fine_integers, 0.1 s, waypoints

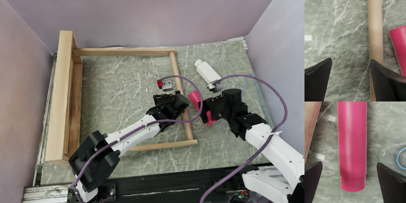R 305 -234 86, 63 23 -74, 34 -94 0, 86. L 347 -67 83, 74 -17 -65, 0 -97 25, 59. Camera 46 33 833, 40 -2 -92, -8 -100 -2
30492,-23365,8613,-27749,-4860,-10703,8640,34652,-6715,8280,26568,1493,11814,5906

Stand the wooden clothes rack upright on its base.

31431,-23299,9769,-27499,-4750,-11339,8640,39976,-10853,5876,26092,2180,12372,5832
